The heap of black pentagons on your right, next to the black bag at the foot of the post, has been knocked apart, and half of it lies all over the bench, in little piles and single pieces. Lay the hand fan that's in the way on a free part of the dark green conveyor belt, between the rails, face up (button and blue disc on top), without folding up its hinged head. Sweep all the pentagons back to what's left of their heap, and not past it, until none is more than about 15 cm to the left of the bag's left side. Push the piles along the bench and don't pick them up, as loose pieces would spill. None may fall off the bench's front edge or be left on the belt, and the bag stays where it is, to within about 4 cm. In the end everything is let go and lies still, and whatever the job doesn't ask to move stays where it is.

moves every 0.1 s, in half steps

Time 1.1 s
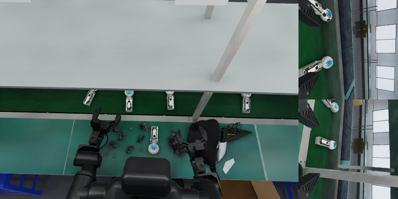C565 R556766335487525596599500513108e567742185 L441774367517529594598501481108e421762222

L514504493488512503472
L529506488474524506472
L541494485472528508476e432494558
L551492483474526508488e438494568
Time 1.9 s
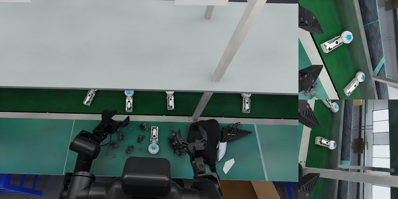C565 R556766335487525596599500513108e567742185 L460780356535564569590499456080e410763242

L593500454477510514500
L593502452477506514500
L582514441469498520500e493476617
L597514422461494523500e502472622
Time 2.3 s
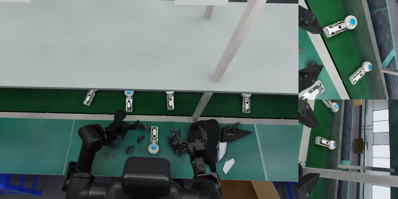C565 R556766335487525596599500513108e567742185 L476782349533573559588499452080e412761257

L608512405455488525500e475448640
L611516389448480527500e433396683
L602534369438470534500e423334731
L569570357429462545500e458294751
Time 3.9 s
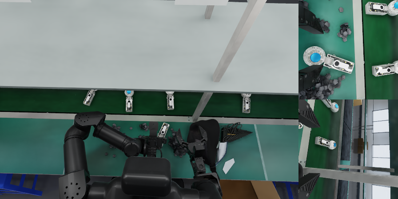C565 R556766335487525596599500513108e567742185 L509788319503593536600500492080e422715314

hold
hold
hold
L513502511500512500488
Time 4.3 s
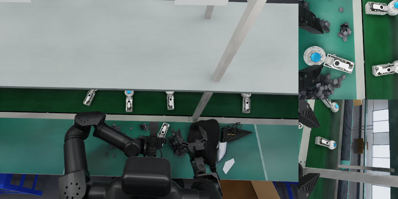C565 R556766335487525596599500513108e567742185 L509788319503593536599500489079e423714314

L525504522500524500488
L535510544500528500490
L541516553502526500500e521448517
L533536552502526500500e523460513
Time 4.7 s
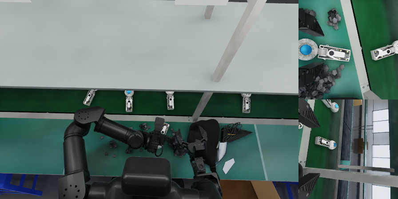C565 R556766335487525596599500513108e567742185 L518791325512593534595499469069e425708316

L521556545502528502500
L504562536500514502500
L504554526
L501542514
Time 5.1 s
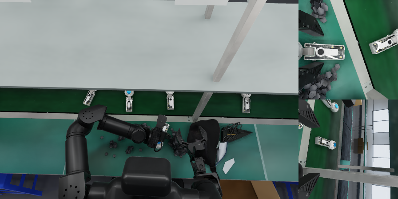C565 R556766335487525596599500513108e567742185 L520801332515593533592500460069e428708317

L501532508e504530494
L500516506500500502460e500524494
L500508502500498500460
L498502504500498500460
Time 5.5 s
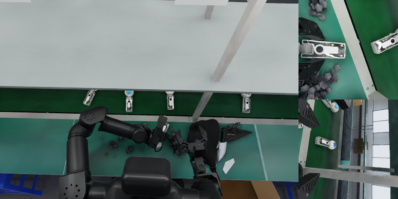C565 R556766335487525596599500513108e567742185 L520804332514593533592500460051e428712316

L496502502500498500460
L496502502500498500460
L496502502500498500460
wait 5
L498484504
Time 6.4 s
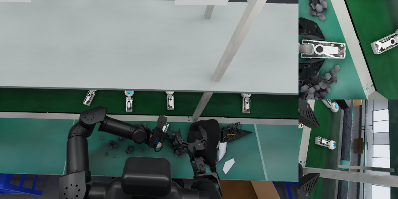C565 R556766335487525596599500513108e567742185 L520804332514593533592500461051e428711316

L497466508
L498436524500496498490
L498418538500492498490
L489434581502488498490
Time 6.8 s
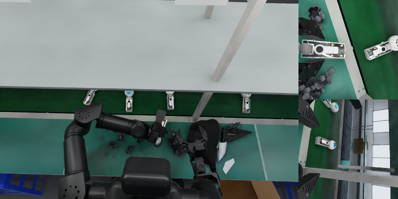C565 R556766335487525596599500513108e567742185 L518794338512594532594500465051e425706317

L481460611504486498490e486488501
L468482634504482500490e492500499
L470492630500482498490
L472496628500482498490
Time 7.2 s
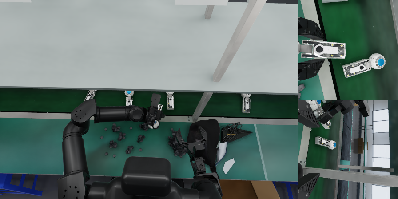C565 R556766335487525596599500513108e567742185 L511791363508594534597500476051e425705317

L472492630502482500490
L472496630502484500490
L472500630502484500490e554514503
L473524608502482500490e562530498
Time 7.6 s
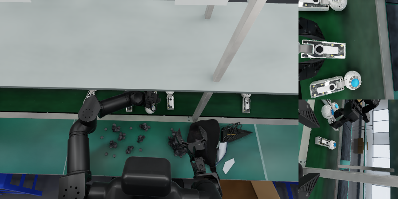C565 R556766335487525596599500513108e567742185 L505792388504593536599501488051e434705318

L483548579500480498490
L493554547498490500490
L496546530500496500490
L497524516
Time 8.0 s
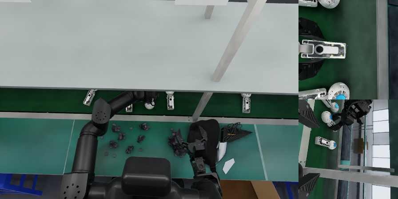C565 R556766335487525596599500513108e567742185 L502802398502593536600500495051e445710317

L500508502
L508498499
L510496499
L508496499
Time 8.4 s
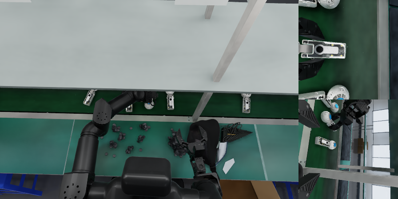C565 R556766335487525596599500513108e567742185 L502803398501593536600500495051e445710316

L508496497
L508496497
L506496500
L502496502
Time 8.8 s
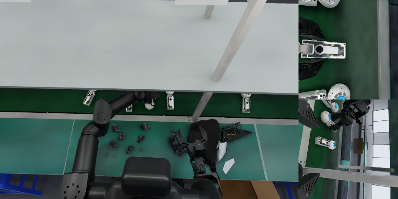C565 R556766335487525596599500513108e567742185 L503803397502593536600500494051e445710316

hold
hold
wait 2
L500514500
L500526500
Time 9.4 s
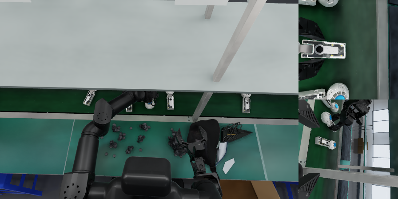C565 R556766335487525596599500513108e568742186 L503803398502593536600500494051e446710316

Re544492505 L498530496
Re559488508 L498526496
R496504498 L498516500500498500516
L498510498500498500516
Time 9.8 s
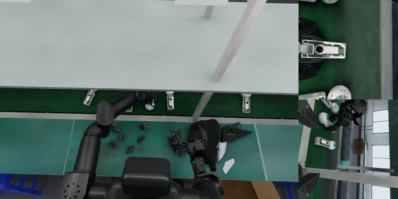C565 R556765335487525596599500514108e574741186 L503806398502593536600500495055e448712316

Re534492506 L498506498500500500514
Re536492506 L498506496498500502507
L496484498
L498460500
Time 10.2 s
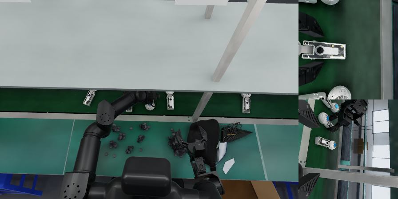C565 R556766335487525596599500514108e578740187 L503805398501593536600501495066e447711316

R494502500494486494460e555486515 L494424504
R484504499489472489460e582480525 L488404505e445472512
R478498499489466483460 L445422481e388488503
R474500500489468483460 L409450454498498494500
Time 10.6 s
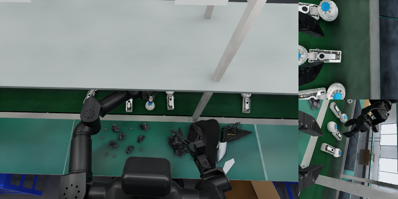C565 R552768334472535589595495532069e589737191 L494789396500593536600501496066e432707317

R468500500489468485460 L380482436
R462502500489466485460 L387492431496498498500
R454504501491466485471 L383498429
R448506501491466485484 L380496434496496500500e382512437
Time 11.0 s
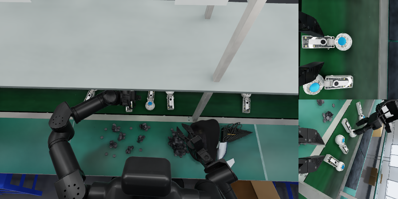C565 R544771333456547577584490554026e601736202 L469786384500594534600500499066e402706308

R444514500489466485494 L378496434e389512429
R446516499489466485500 L382498433496496498500
R448520499489466485500 L378498434496496498500
R452524501489466485500 L378496436496496498500
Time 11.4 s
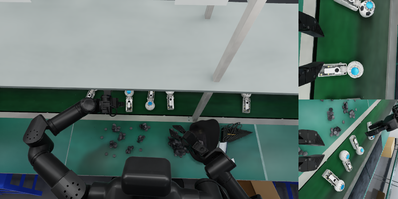C565 R534775331446557562569488571023e609735216 L446785373499595532600500502066e384706295

R454524503489466485500 L376496436496496500500
R456526503489466485500 L376496436496496500500
R456528503491466485500 L374496436496494500500
R456530503491466485500 L374496436496494500500
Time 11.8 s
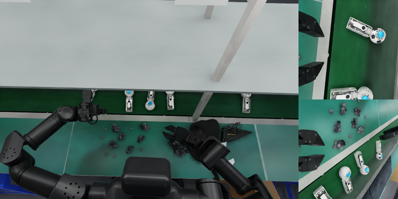C565 R523782330438568539546491588023e614735237 L418784358499596530600500506066e369701274

R460528505489468485500 L376496436
R462526506489468485500 L374494438496496500500
R466520506491468485500 L382494443496494500500
R470518506491468485500 L389494451498492502500
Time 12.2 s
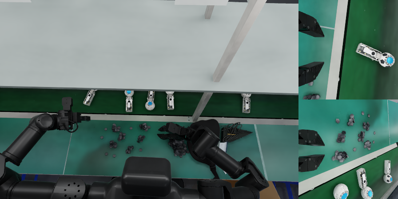C565 R515788329439578517522496597023e611735255 L394783346498596528600500509066e363696257

R478514507489468485500 L413496459496492500500
R482512507489468485500 L432496468496494500500
R493504512495482490500 L463498484
R499498512 L484500495
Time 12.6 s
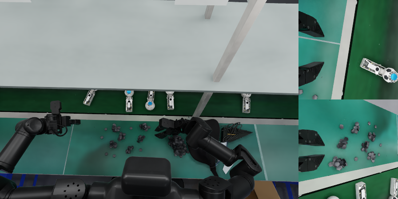C565 R511791329444583502505501600023e607734267 L382783341497597526599500512066e362694251

R504500506 L500500500
R502500504
R504500504
R504500504
R504500502
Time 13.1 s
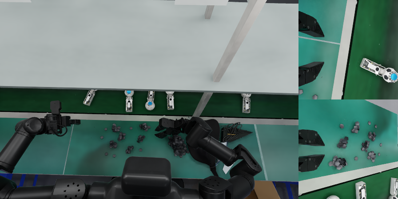C565 R512791329444583502505501600023e606734268 L382783341497597526599500512066e362694251

R502500502
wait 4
R477502512500506494506
R453504525499510486506
R410500538499508486505
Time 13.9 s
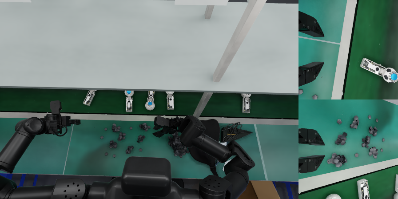C565 R507792333450587504511502599027e599736275 L382783341497597526599500512066e362694251

R389502551499510486500
R381506552499510484500
R385510551499510484500
R412518540499510484500
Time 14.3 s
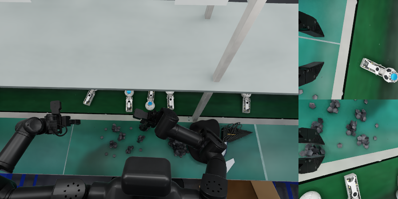C565 R486795343461592507519501598028e574738291 L382783341497597526599500512066e362694251

R438526528497510484500
R469518514497506490500
R486504503
hold
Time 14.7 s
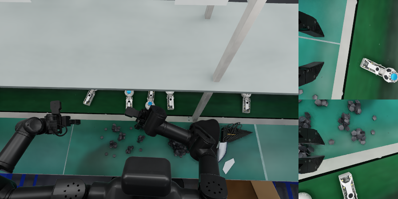C565 R480797346466594507523501597028e562737295 L382783341497597526599500512066e362694251

hold
hold
R498518500
R498536500
R500538494
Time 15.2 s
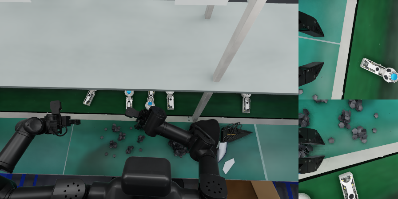C565 R480800347466594508523500597028e562738294 L382783341497597526599500512066e362694251

R500528494
R498516496
R500512496
R498508496
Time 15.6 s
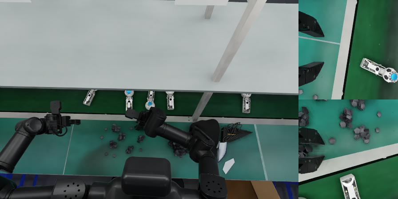C565 R480804346466594507523501597028e562739293 L382783341497597526599500512066e362694251

R498504498
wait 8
R504496498
R508490497
R522490495
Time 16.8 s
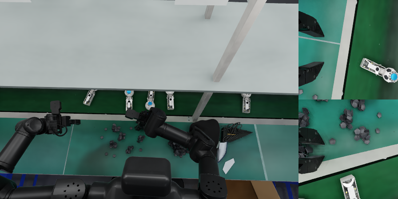C565 R481804345466594507523501597029e564739293 L382783341497597526599500512066e362694251

R534492494
R556496490
R571498485
R595498484
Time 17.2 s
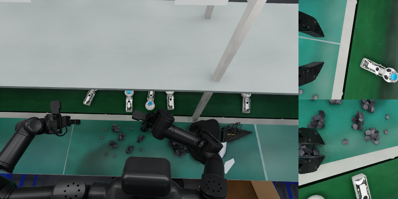C565 R492803343466594507523501597029e574739289 L382783341497597526599500512066e362694251

R603496479
R609496479
R607496477
R599496480
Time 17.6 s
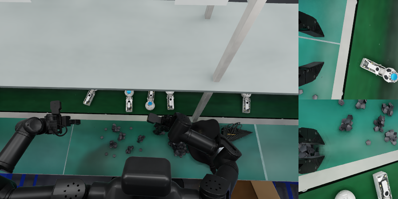C565 R512803338466594507523501597029e592737281 L382783341497597526599500512066e362694251

R591496482
R571496485
R557496488
R534496492502500502500
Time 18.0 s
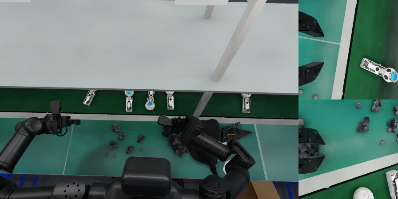C565 R525803335466594507523501597029e602734274 L382783341497597526599500512066e362694251

R524496496e527484484
R500476498500504502509e508488503
R486454503500506500509
R446440505504506502507
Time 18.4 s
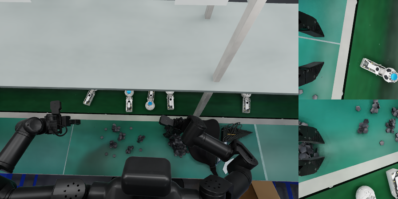C565 R525799334466594508527502596036e603733275 L382783341497597526599500512066e362694251

R418440501504506502500
R389458491502506502484
R377476490504506502483
R379486488502508500487
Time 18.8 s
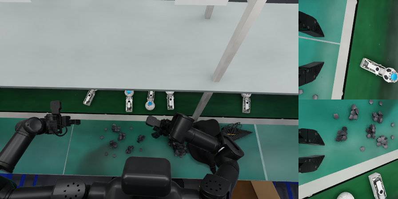C565 R506795331465593510530502595024e589735285 L382783341497597526599500512066e362694251

R371486490502510498495e403472582
R357488483502510500500e382492568
R355494481502510500500e373508548
R385508485500510500500e397512527
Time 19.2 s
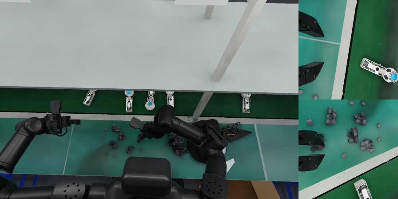C565 R484795328467593513537500593022e574734294 L382783341497597526599500512066e362694251

R421518487498508500500e435508512
R472514500
R492502503
R500494506
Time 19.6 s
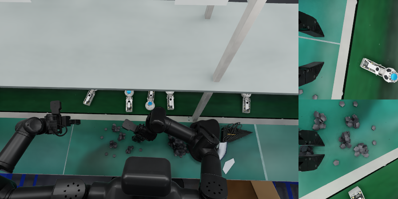C565 R477798327467594513540501592022e566735296 L382783341497597526599500512066e362694251

R500494506
R500494506
R500494506
R500496504
R500496502
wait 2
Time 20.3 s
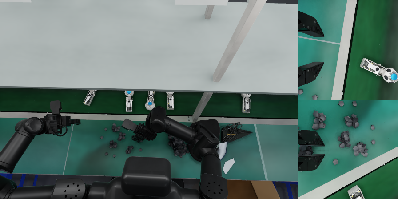C565 R477797327467593513540501592022e567735296 L382783341497597526599500512066e362694251

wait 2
R502520500
R502540500
R506538494e520486505
R507526490e523478511
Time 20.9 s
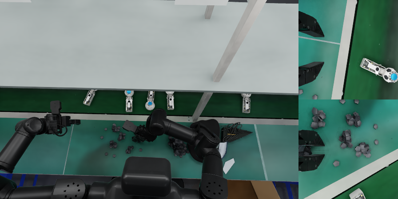C565 R477803327467593513540501592022e569734296 L382783341497597526599500512066e362694251

R526512494
R533504488
R552502475498500498500
R568504466e569482486
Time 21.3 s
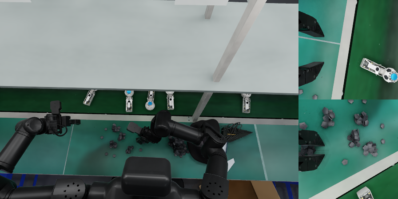C565 R485803324467594513540501592022e578732294 L382783341497597526599500512066e362694251

R592506458500502498500e593474474
R606504459
R607502453
R605504449
